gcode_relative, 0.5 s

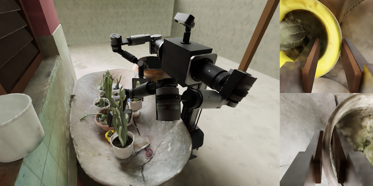R 332 33 156, 22 67 -71, 97 -21 10, 9. L 572 199 66, 29 7 -96, -92 -25 -30, 20. Camera 630 815 791, -28 -78 -56, -94 34 0

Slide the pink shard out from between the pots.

T1 G91 G1 X0.0 Y0.0 Z0.0 A0.0 B0.0 C0.0 S0.0
T2 G91 G1 X-30.8 Y-15.2 Z31.5 A-0.1 B0.1 C0.1 S19.2
